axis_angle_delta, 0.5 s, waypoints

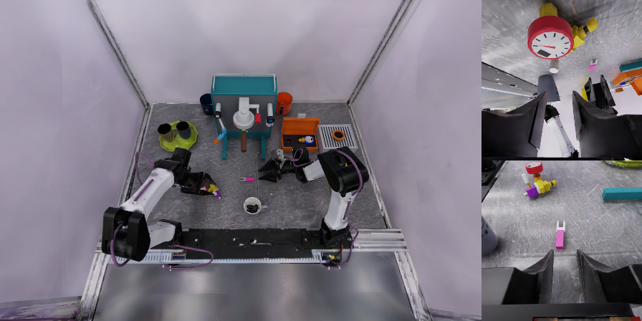R 278 -52 43, -3 99 -15, 100 3 -2, 34. L 185 161 97, 7 -43 -90, 96 -21 18, 36. Camera -171 29 951, 50 1 -87, 0 -100 -1

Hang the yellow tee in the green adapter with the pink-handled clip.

right position: -0.4 0.3 0.1; rotation: 0.37 0.27 0.89 1.7; gripper: 3.4
left position: -0.5 0.4 -0.6; rotation: 0.56 0.81 0.15 2.6; gripper: 3.7
